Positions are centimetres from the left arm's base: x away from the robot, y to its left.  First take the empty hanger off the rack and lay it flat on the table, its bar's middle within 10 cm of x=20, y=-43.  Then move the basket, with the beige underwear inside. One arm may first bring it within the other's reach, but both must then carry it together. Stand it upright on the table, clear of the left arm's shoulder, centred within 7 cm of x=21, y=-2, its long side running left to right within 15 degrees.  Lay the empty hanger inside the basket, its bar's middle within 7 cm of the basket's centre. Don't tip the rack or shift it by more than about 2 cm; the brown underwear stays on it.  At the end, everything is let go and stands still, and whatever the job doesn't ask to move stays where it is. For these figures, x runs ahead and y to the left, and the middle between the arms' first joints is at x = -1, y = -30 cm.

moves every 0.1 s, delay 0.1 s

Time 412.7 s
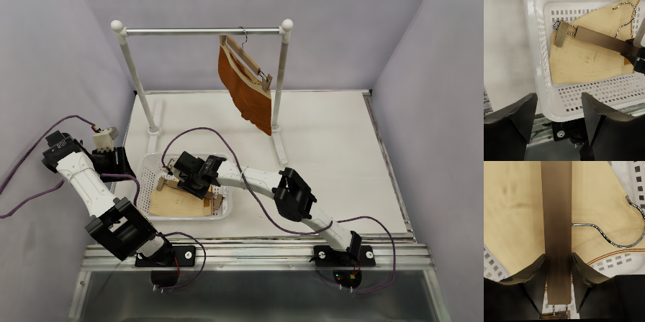C560 R449734352454587517535500594028 L400692348525585546596473497050

R481497498504496513490
R484499497503496510490
R487497495502496508490
R490496494502496506490
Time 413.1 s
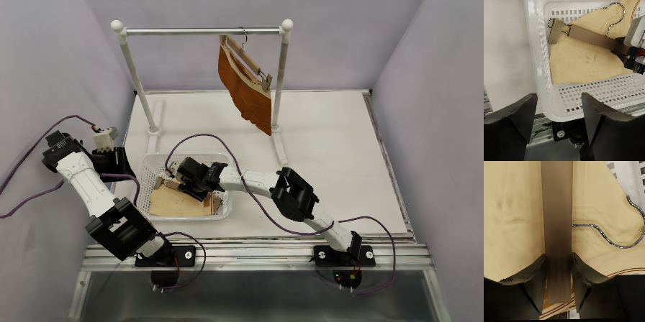C560 R446737353448583520535499594028 L400692348525585546596473497050

R492495494501496505490
R493495493500496504490
R493495493500496503490
R494495492500496502490
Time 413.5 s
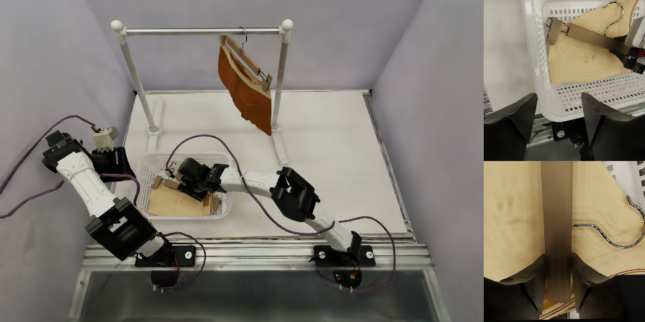C560 R446737353446581521535499594028 L400692348525585546596473497050

R495495492500496502490
R495495493500496502490
R495495492500496502490
R495495492500496502490
R495495493500496502490
R495495493500496502490
R495495493500496502490
R495495492500496502490
R495495492500496502490
R495495493500496502490
R495495493500496502490
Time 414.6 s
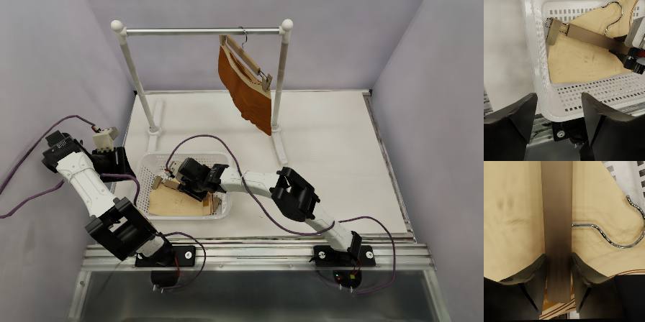C560 R445737353445581520534499594028 L400692348525585546596473497050

R495495493500497502490
R496495493500497502490
R496495493500497502490
R496495493499497502490
R496495493499497502490
R496495492499497502490
R496495492499497502490
R496495493499497502490
R496495493499497501490
R496495492499497501490
R496495493499497502523
R496495493499497502523
